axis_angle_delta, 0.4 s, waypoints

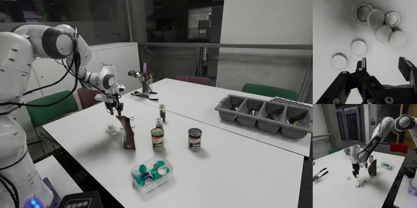R 574 254 104, 1 2 -100, -30 95 2, 57. Camera 30 -659 636, 66 63 -42, 67 -74 -6

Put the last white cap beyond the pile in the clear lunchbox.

position: 12.7 1.0 -3.9; rotation: -0.22 0.09 -0.97 6.7; gripper: 5.6
